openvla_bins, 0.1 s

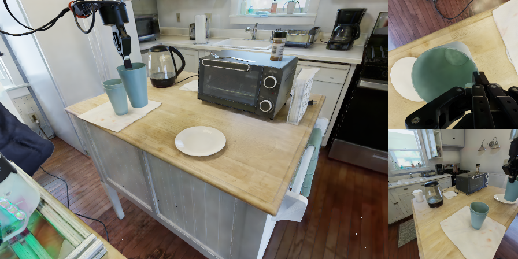R -216 -211 640, 13 89 44, -52 -31 79, 3. Camera 404, -4 -85 -53

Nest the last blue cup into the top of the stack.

121 120 133 128 128 128 0
